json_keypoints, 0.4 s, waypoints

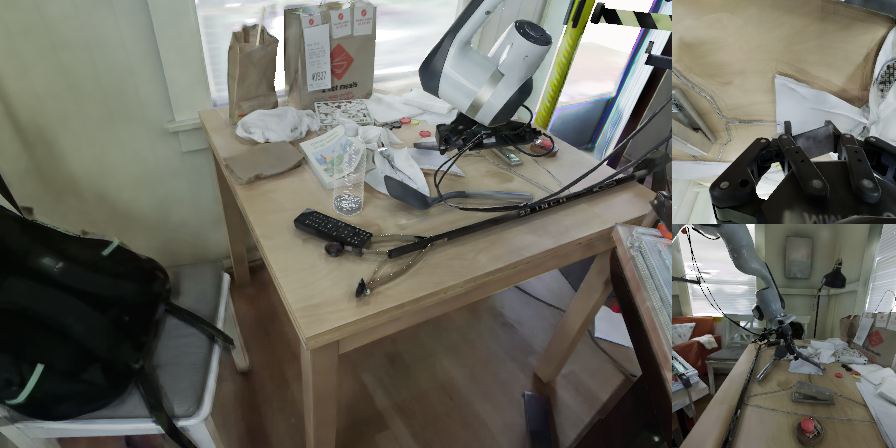R 419 -463 69, 23 -41 -88, 87 50 0, 44. Camera 476 466 557, 18 -75 -63, -97 -25 2
{"arm": {"points": [391.7, -414.0, 174.9, 391.4, -478.8, 68.9, 447.1, -447.0, 68.7]}}

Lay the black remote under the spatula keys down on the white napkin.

{"arm": {"points": [393.7, -413.8, 138.4, 411.2, -468.7, 32.4, 433.0, -456.1, 32.4]}}
